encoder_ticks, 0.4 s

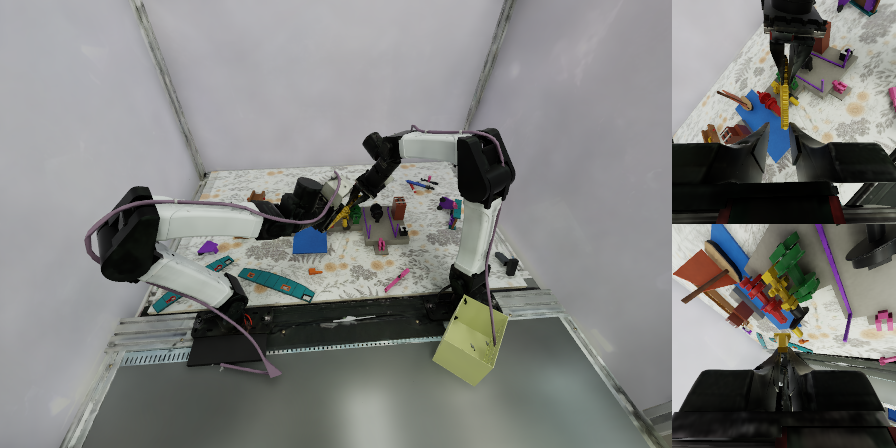R joints 28 103 82 -47 -19 72, 310 -35 140, 16 46 -87, -61 -65 -45, 10. L joints -60 65 36 4 -21 13, 236 42 170, 74 -55 -39, -67 -65 -36, 33. Camera -381 67 707, 73 -6 -69, -8 -100 0
2365,3218,2976,1510,1834,2872,10,1369,2785,2453,2098,1812,2201,33

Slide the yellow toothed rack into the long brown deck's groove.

2393,3092,2824,1699,1990,2925,0,1505,2916,2633,1858,1800,2110,50
